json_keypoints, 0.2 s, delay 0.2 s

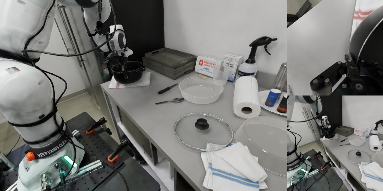R 556 328 103, 0 1 -100, 69 72 0, 4. Camera 35 -474 540, 53 65 -55, 72 -69 -12
{"arm": {"points": [556.6, 326.4, 222.5, 547.9, 319.0, 102.5, 564.3, 336.2, 102.6]}}

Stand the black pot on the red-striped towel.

{"arm": {"points": [563.1, 330.4, 195.6, 541.0, 307.5, 75.6, 585.2, 353.5, 75.6]}}
